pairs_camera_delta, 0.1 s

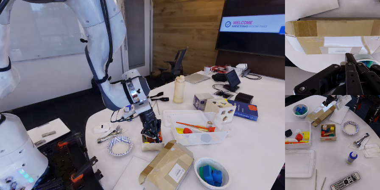R 69 214 656, 37 92 12, 66 -35 66, 0. Camera 670, -1 -89 -46

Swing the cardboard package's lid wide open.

position x=-1 y=+2 z=+2 rotation rx=+0.1 ry=+0.0 rz=+0.0 grip=+1
